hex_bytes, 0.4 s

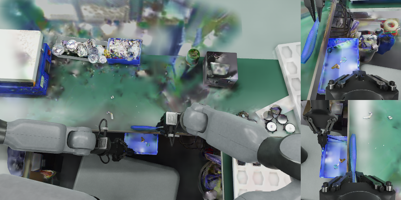R 30 1149 247, -40 91 9, 2 -9 100, 11. L -64 1236 157, 64 77 -3, -4 0 -100, 2. Camera 1184, 0 95 30, 100 0 0

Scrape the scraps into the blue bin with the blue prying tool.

A85A3D959804800802FFF58D7FF5F1800800800FFF
